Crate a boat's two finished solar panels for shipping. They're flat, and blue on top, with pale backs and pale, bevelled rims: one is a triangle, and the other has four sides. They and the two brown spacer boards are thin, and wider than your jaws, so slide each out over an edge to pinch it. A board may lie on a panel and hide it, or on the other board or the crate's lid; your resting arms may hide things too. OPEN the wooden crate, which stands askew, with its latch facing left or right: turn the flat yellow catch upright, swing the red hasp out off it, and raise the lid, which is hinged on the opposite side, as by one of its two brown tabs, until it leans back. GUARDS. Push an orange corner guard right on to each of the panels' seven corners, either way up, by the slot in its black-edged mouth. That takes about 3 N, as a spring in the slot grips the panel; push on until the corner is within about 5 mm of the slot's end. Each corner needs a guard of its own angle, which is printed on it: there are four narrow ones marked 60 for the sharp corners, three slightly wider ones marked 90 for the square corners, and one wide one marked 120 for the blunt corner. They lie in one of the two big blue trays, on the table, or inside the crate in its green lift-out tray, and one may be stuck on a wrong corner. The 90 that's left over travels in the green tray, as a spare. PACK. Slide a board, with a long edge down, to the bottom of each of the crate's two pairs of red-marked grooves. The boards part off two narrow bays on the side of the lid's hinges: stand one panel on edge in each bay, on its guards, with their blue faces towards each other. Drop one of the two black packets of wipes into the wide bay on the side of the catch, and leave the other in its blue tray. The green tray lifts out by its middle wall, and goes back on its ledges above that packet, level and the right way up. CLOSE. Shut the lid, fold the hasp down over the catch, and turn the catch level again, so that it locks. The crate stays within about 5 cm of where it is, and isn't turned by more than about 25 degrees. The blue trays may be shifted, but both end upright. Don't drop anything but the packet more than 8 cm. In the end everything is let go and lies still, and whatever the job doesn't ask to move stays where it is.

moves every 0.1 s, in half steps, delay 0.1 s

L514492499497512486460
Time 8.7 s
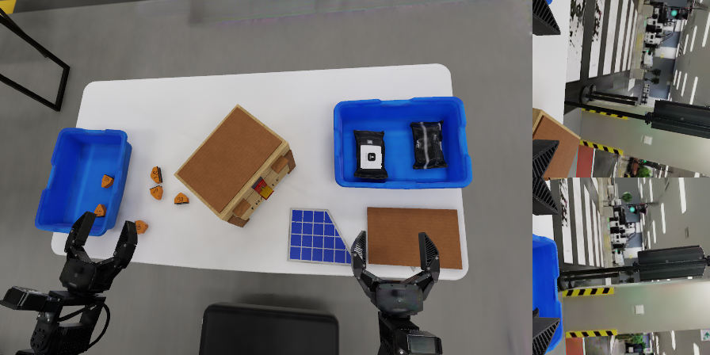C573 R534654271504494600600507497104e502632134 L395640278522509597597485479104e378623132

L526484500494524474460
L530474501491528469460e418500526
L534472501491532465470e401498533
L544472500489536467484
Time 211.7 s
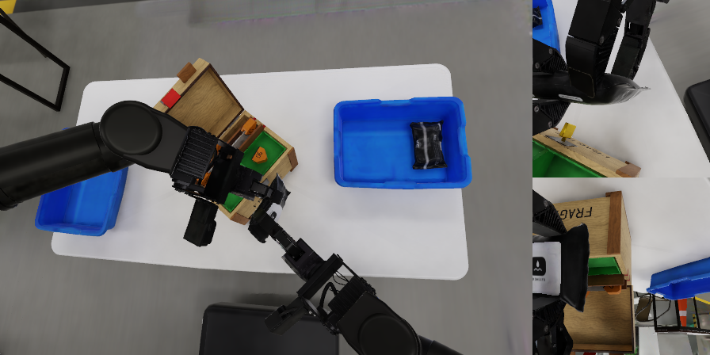C573 R468664273435541564472409530065e572594192 L476664283537593493415537537024e386574261

R500500500500500500518
R500500500500500500518
R500500500500500500516
R500500500500500500507 L497502506
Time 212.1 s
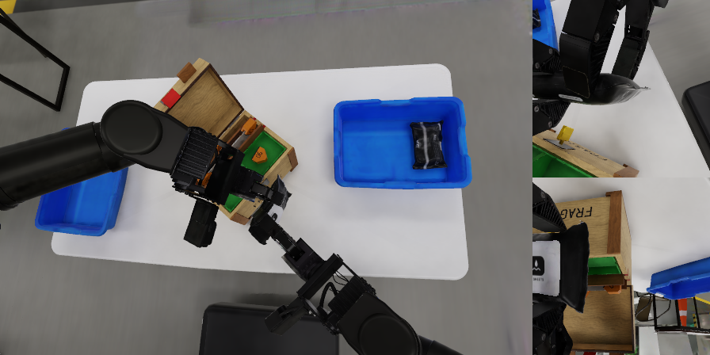C573 R468664273435541564473409530079e572594192 L477664282537592492415538537024e386574261

L497502506
L497502506
L498502504
hold
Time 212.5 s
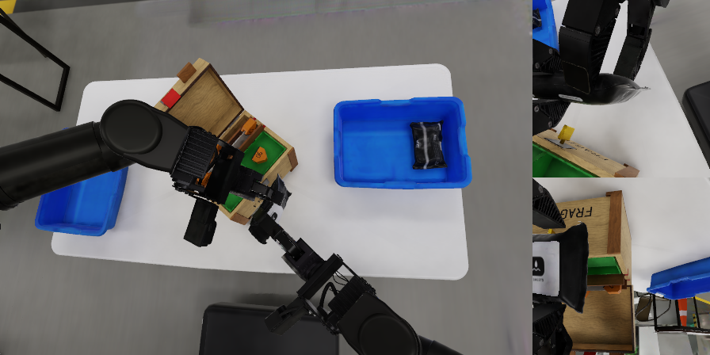C573 R468664273435541564473409530083e572593192 L477664283537592492415538536024e386574261

R516490482
R533480467
R535480446503492492500
R526482433504484484500
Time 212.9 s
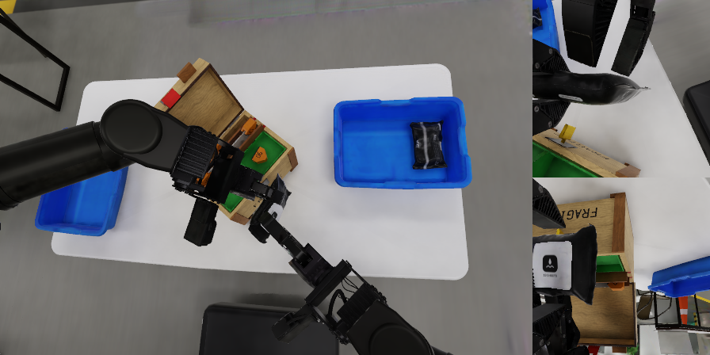C573 R472660270435540565471408528083e573588188 L477664283537593492415537537024e385574261

R504494439508476473500 L478492504496496496490
R485502451511468465500 L459482508491492491490e445506495
R479502468513464465500 L429468517487484485490e415502488
R482498482517464464500 L417460516482480482490
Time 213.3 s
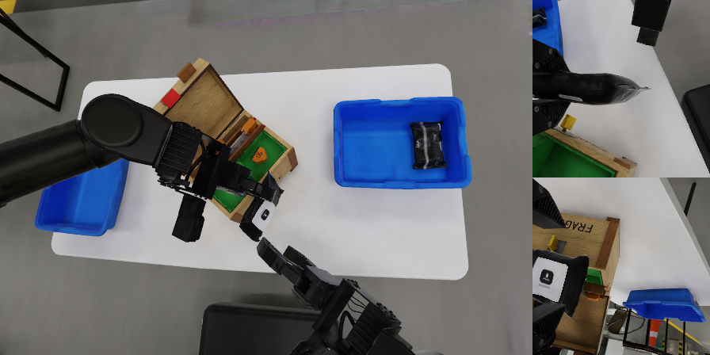C573 R472660258433550554448416514083e575581183 L471661285541591490415542532024e378575260

R482498498517464464500 L399458519480476482490
R478498506515464466500 L391456520480474480490
R482496526517466464500 L383462519482470480490
R485498536519466464500 L383466515482468482490
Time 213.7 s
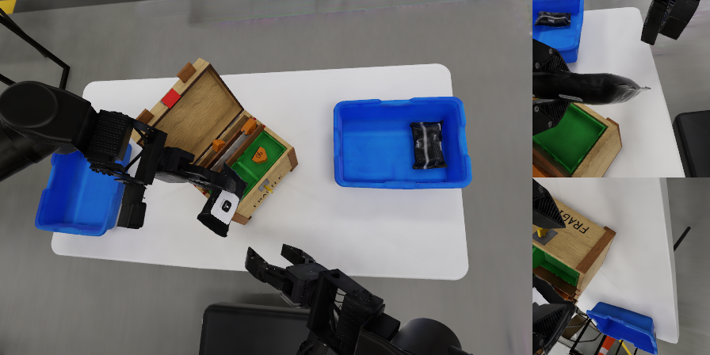C573 R468661257435563542427433488083e574583189 L449654288555582487418556511024e357575253

R485496550519464464500 L382476505484466483490
R487498559517464462500 L380488501489462485490
R485494576519464464500 L379502491491458489490
R486496584519466464500e445530602 L382512485493458491490e410498394
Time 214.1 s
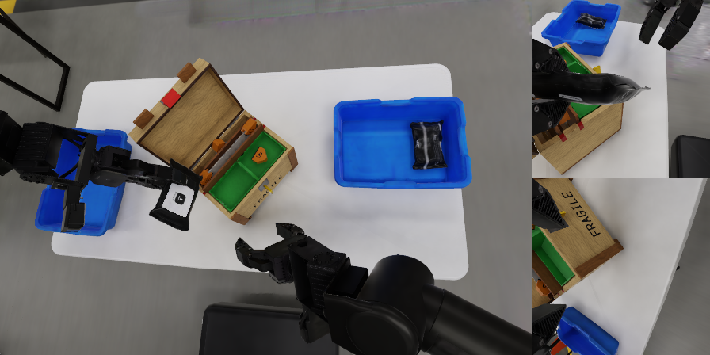C573 R465661265443576533419457460083e569589205 L424650290566575496425565485024e336575238

R489498597519466464500e432522607 L387528472497454494490
R488496608517466464500 L391540468502452502490
R490494607515470466500 L401556453507452505490
R491496599513474471500 L413566448509450507490
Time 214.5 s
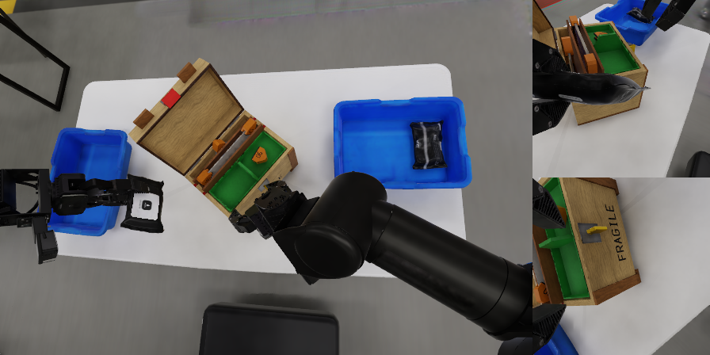C573 R462661284457585530425485435083e555591226 L400657287564574520436566461024e320576213

R499502572508482479500 L434566444505456506490
R500502548505488486500 L453558450505462506490
R505504528503494490500 L462554455505464506490
R501502516501496494500e485502509 L466552455502466504490
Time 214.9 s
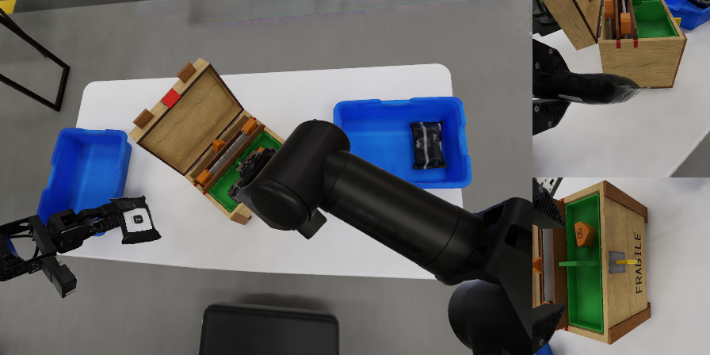C573 R461661298465588530433499426083e544587238 L386669279550575544447566446024e315577191

R503504506 L472548458502470504490
L476544460502472502490
R502504498 L483536465500476500490
R502504498 L485530471500480500490
